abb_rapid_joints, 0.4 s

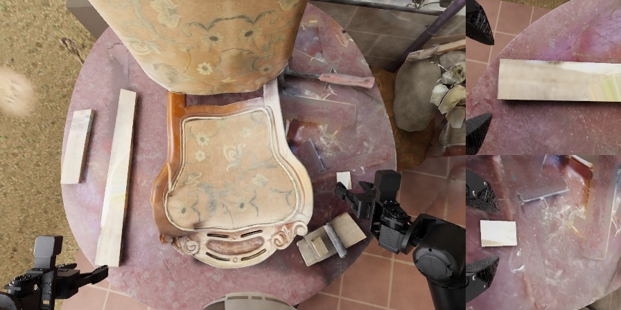R joints 19 -42 -14 -129 -81 67 -40, 359 -331 49, 51 1 -86, 3 -100 0, 62. L joints -5 135 -72 -138 103 8 5, 102 482 101, 8 0 -100, -3 -100 -1, 92. Camera 302 5 890, 18 6 -98, 1 -100 -6
T_ROB_R: MoveAbsJ [19.3,-42.2,-13.9,-129.0,-80.7,67.3,-39.7], vmax, fine, tool0;
T_ROB_R: g_MoveTo 62.4;
T_ROB_L: MoveAbsJ [-4.9,135.2,-72.3,-138.3,103.4,7.9,4.9], vmax, fine, tool0;
T_ROB_L: g_MoveTo 92.4;

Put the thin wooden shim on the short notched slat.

T_ROB_R: MoveAbsJ [19.2,-42.2,-12.7,-128.1,-78.7,66.3,-38.3], vmax, fine, tool0;
T_ROB_R: g_MoveTo 63.5;
